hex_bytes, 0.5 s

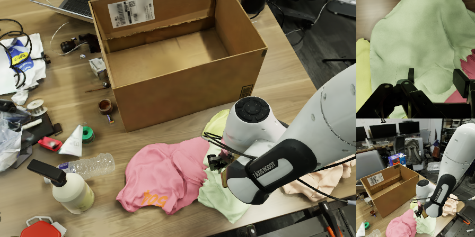R 150 915 351, 1 100 1, -99 1 -14, 54. Camera 997, 0 87 49, 100 0 0

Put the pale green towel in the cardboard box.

7D380F8AE8008008005A5
